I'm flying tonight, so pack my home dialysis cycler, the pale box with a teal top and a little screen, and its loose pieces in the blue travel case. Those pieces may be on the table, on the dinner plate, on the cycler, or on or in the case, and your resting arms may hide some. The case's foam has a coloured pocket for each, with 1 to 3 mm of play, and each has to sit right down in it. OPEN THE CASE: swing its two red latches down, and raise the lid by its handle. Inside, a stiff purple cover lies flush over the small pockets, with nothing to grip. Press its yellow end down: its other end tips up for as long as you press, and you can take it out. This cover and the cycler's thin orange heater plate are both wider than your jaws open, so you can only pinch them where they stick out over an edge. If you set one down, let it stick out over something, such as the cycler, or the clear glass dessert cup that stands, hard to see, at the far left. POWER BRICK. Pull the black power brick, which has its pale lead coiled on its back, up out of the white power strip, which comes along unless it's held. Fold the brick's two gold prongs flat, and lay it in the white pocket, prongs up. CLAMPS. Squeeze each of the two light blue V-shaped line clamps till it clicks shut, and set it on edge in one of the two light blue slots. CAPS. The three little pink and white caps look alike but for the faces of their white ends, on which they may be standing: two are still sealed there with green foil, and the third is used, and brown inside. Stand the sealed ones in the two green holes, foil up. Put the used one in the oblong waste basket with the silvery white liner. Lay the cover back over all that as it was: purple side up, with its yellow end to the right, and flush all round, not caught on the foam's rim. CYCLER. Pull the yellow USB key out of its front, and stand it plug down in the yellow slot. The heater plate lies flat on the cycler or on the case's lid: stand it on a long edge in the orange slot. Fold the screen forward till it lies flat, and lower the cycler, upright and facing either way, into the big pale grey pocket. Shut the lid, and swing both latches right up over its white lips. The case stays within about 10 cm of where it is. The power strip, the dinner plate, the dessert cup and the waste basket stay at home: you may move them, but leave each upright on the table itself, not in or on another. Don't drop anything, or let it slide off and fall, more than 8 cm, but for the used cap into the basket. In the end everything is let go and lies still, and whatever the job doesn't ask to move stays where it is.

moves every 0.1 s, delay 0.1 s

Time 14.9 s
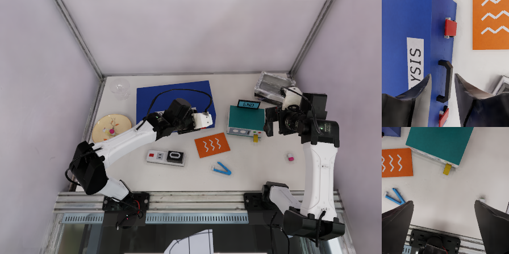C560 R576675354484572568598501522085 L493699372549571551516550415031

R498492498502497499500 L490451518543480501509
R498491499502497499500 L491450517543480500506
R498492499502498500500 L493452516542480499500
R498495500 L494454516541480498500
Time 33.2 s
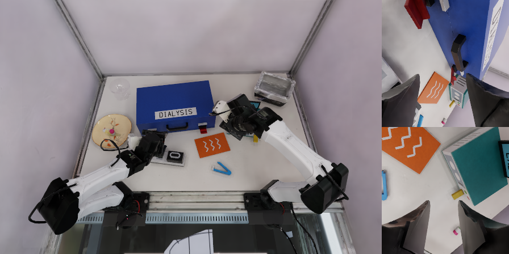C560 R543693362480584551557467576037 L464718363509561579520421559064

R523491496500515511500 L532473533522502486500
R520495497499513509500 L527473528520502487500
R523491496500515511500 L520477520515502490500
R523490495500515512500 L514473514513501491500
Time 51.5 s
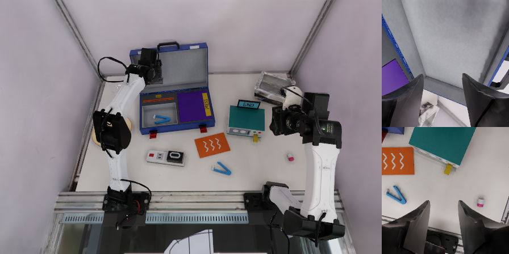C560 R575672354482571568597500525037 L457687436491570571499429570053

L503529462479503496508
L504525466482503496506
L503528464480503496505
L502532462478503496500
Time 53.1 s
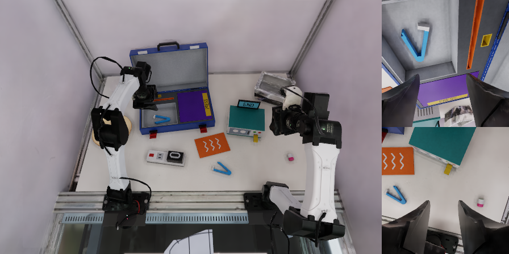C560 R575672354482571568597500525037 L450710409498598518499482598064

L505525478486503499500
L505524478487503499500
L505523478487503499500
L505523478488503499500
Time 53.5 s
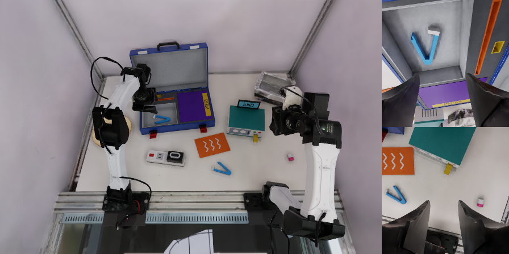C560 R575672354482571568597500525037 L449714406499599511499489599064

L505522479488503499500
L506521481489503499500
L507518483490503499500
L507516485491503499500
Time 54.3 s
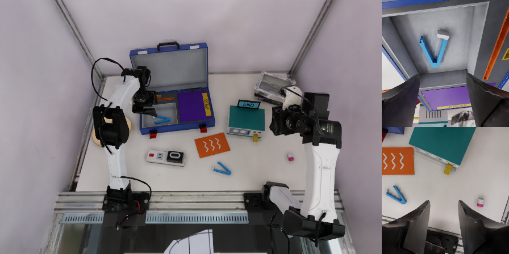C560 R575672354482571568597500525037 L449717403499600505500495600064

L506509492495502500500
L504504495
L502500497
L502498498
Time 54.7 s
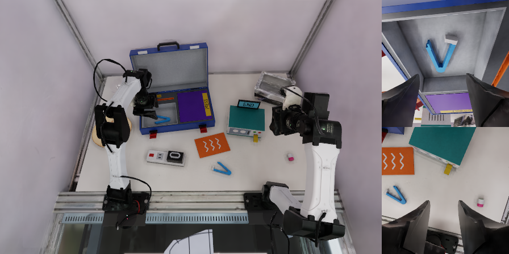C560 R575672354482571568597500525037 L449720401500600500501500600064

L502498499
L502498500
L501497500
L500497500
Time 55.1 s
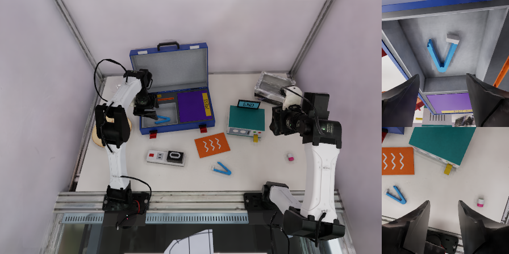C560 R575672354482571568597500525037 L449720401500600499501501600064

L500497501
L500498501
L500498501
L500498501
L500498501
L502502501
L503506500501501500500
L504510500
L504512500
L504512505504501500500
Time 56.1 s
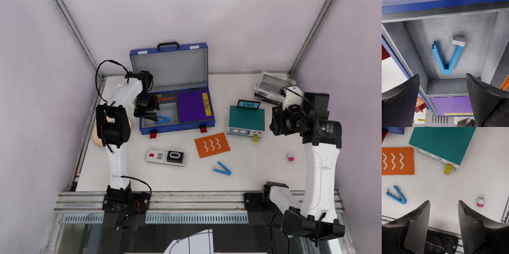C560 R575672354482571568597500525037 L450722399499600496502504600064

L503512507504501499500
L503511508505500499500
L503510509505500499500
L504512508505501499500
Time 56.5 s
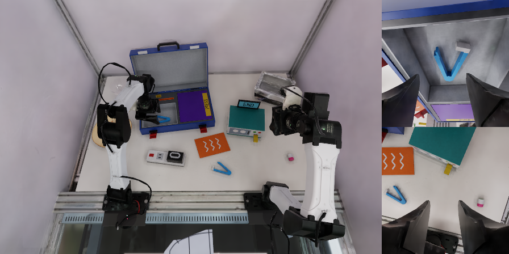C560 R575672354482571568597500525037 L450727398499600496503504600064

L504511508505501499500
L504511508504501500500
L503510508504501500500
L502509509504500500500
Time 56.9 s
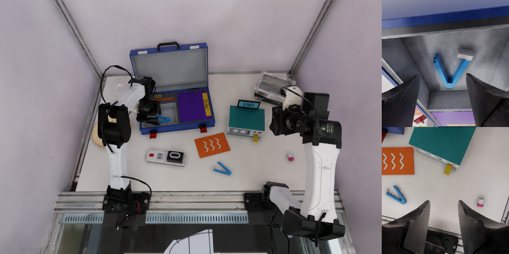C560 R575672354482571568597500525037 L451730398499600497503503600064

L501511507503500500500
L501512506
L501513506
L501511506
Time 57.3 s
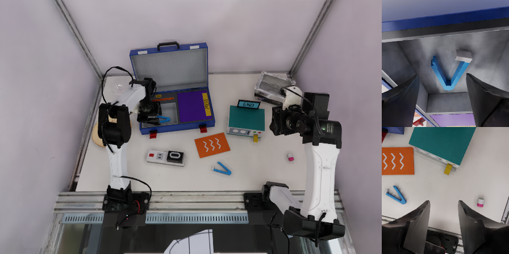C560 R575672354482571568597500525037 L451732398499600498504502600064

L501508507
L501507506
L500507506
L500507505
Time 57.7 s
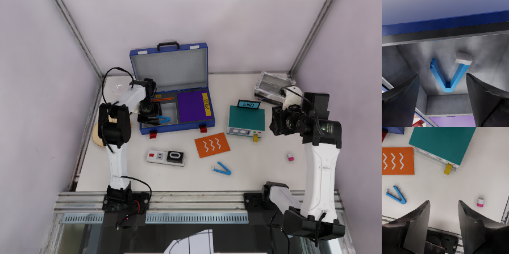C560 R575672354482571568597500525037 L451733398499600499504501600064

L500507505
L500507504
L500506502
L499506501
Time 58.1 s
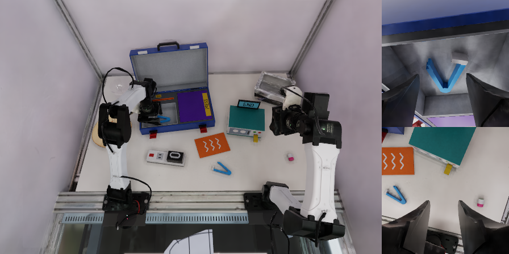C560 R575672354482571568597500525037 L452733400500600500504500600064

L499503500
hold
hold
hold
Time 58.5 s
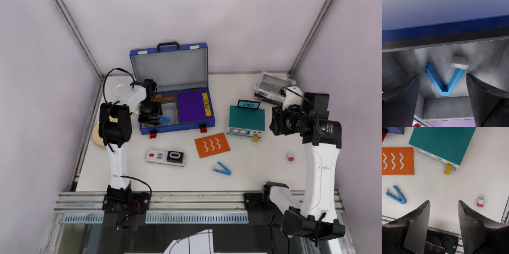C560 R575672354482571568597500525037 L452735400500600500504500600064

hold
L499499500500500500460
L499499500500500500460
L499500500500500500460
L499499499500500500474
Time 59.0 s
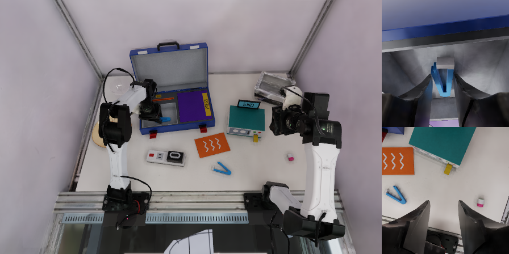C560 R575672354482571568597500525037 L452735400500600500504500600024

L499499499500500500479
L499499499500500500485
L499499499500500500485
L499499499500500500485
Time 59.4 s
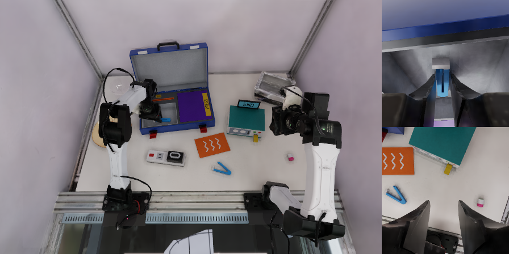C560 R575672354482571568597500525037 L452735400500600500504500600016

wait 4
L497482499
L495465498500498500490
L484446495500495500490
L475428493502491500490
L466434485504489500490
L461448476504488500490
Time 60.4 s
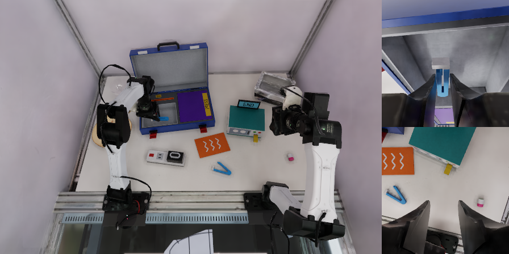C560 R575672354482571568597500525037 L449725398499600498501502600016

L462467467502488500490
L475484474499491500490
L478494476499492500490
L478497476500492500490
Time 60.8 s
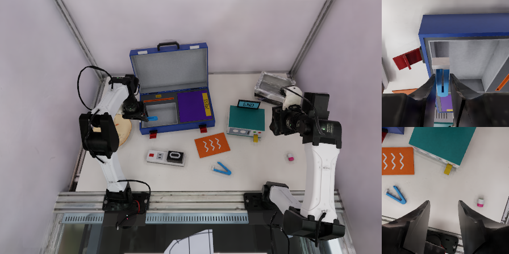C560 R575672354482571568597500525037 L438715389499600499492501600016

L473498469501491499490
L476492481504492499490
L477493485507493500490
L479499483507494500490
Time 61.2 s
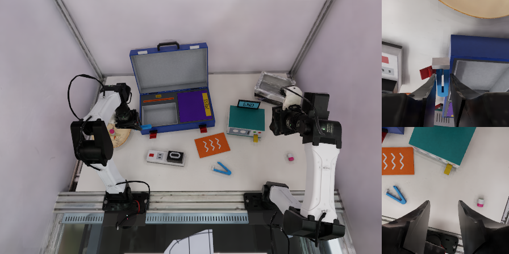C560 R575672354482571568597500525037 L431717378499600495485505599016

L476505474505494500490
L480501483505496500490
L481503486506496500490
L483508485506497500490
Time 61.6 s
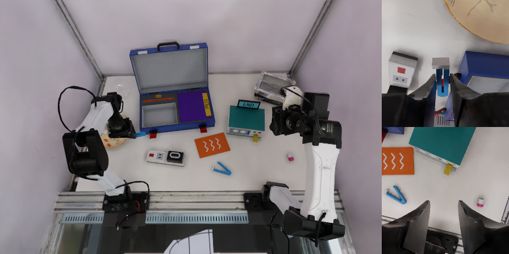C560 R575672354482571568597500525037 L425719368500600495479505598016

L482515475504496500490
L486509484504497500490
L487508487505498501490
L487510487506498501490
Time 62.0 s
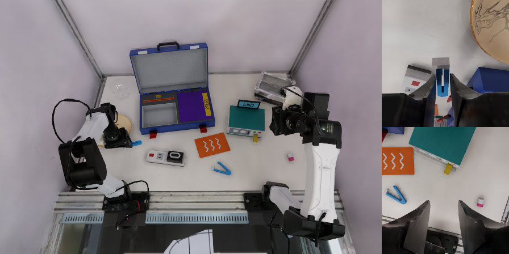C560 R575672354482571568597500525037 L421724358501600495475505597016

L485515480505497501490
L485514479504497501490
L486511485505498501490
L488510490505499501490
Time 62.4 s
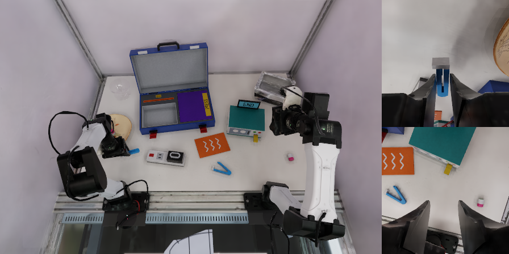C560 R575672354482571568597500525037 L417729349501600495472505596016

L489508493505499501490
L492508500504499501490
L494508505504500501490
L495508508504500501490
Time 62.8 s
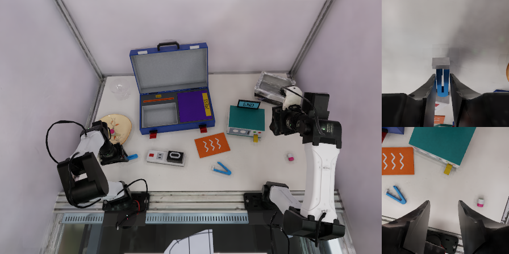C560 R575672354482571568597500525037 L416732344501600496471504595016

L495506508503500501490
L495506508
L496507508
L496509507
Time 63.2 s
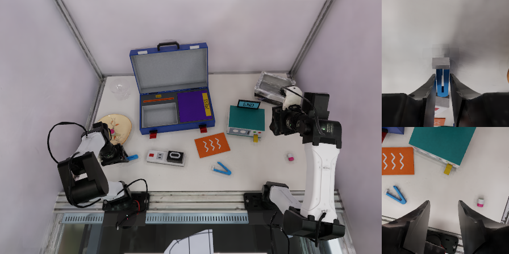C560 R575672354482571568597500525037 L415735345500600498472502596016

L496510507
L496507507
L496504508
L496501507
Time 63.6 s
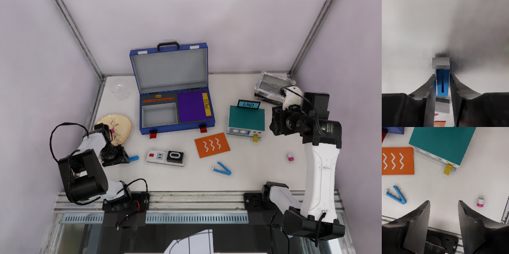C560 R575672354482571568597500525037 L415737345501600498472502596016

L496500507
L496500506
L496500505
L496500505
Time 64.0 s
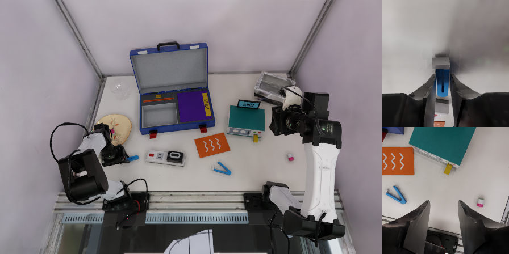C560 R575672354482571568597500525037 L415738345500600498471502596016

L497499505
L498498504
L499498504
L499497504
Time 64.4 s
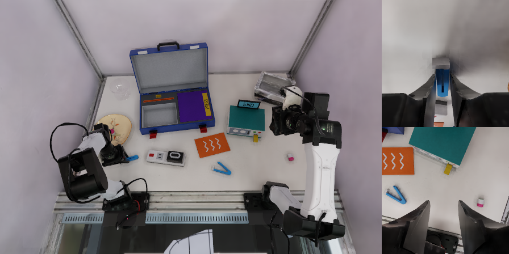C560 R575672354482571568597500525037 L415738345500600498471502596016

L499497503
L499497503
L499497503
L499498503
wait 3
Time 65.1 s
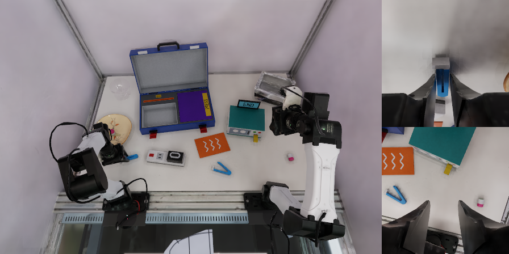C560 R575672354482571568597500525037 L414738346500600499471501596016

hold
L500500499500500500521
L500500499500500500521
L500500499500500500519
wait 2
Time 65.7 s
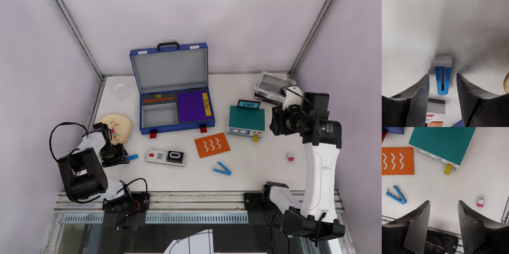C560 R575672354482571568597500525037 L414738346500600499471501596036

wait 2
R491506510499500500493 L501490499
R481512520497500500493 L501479499
R472518529496500500495 L500469499
R480516524497503500500 L501474498
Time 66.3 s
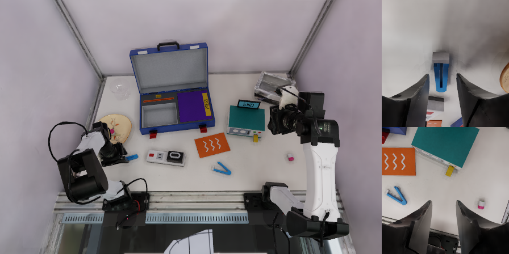C560 R571673355481571567596499528031 L414735348499600501471499596036

R484518527497506500493 L506477497500502499500
R483516528498507499493 L511481497499504498500
R476515531499505499494 L514477500501506499500
R482512525499504500500 L512481502502505499500
